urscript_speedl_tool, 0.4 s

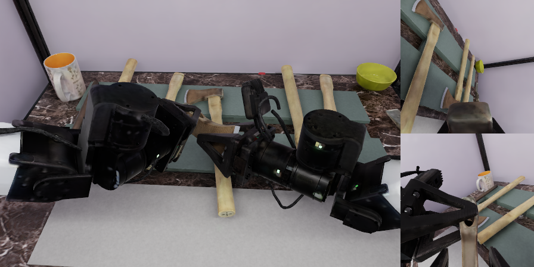R 16 352 352, -83 7 56, 55 33 77, 43. L -21 339 378, 51 32 80, 41 -91 10, 35. Camera 562, -1 70 71, 100 1 0

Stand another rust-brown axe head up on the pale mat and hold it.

speedl(in_tool([0.002, 0.000, 0.003, 0.00, 0.00, 0.00]), a=5) # right
rq_move(255) # right
speedl(in_tool([0.000, 0.000, 0.000, 0.00, 0.00, 0.00]), a=5) # left
rq_move(255) # left
